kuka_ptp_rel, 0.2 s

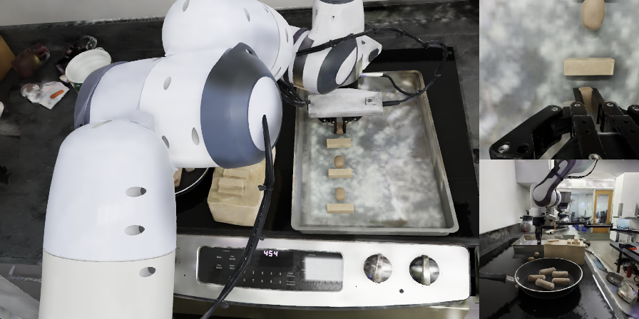R joints -4 53 -14 -85 17 137 -28, 682 -188 24, 0 0 -100, -4 100 0, 15. Camera -4 -208 872, 56 22 -80, 14 -98 -17

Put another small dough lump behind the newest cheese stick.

PTP_REL {A1 -0.07, A2 -0.10, A3 0.08, A4 -0.11, A5 -0.14, A6 0.05, A7 0.06}
GRIP(0.3)
